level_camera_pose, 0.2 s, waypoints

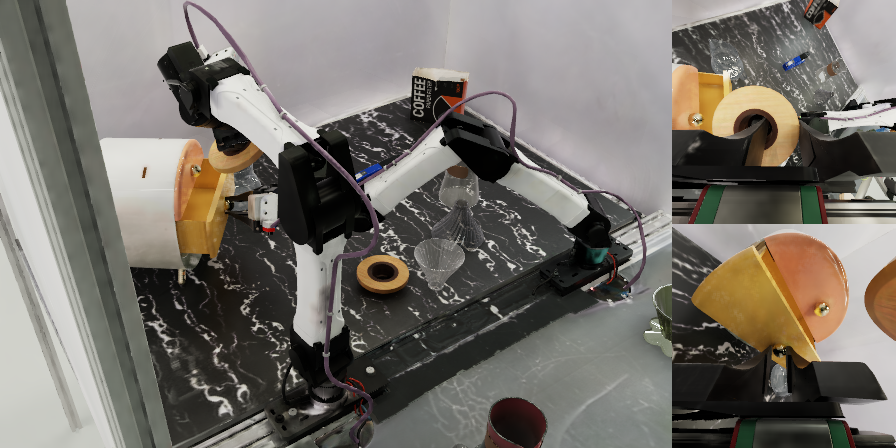R -198 796 1074, -100 0 4, 2 -87 50, 22. L -135 636 1064, 33 52 79, 90 -41 -11, 44. Camera 938, 0 62 79, 100 0 0
R451699518400500504502413550022 L466659516533552579590459489044

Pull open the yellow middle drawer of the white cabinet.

R461698518400500505502413550000 L467661516535552578590457489000
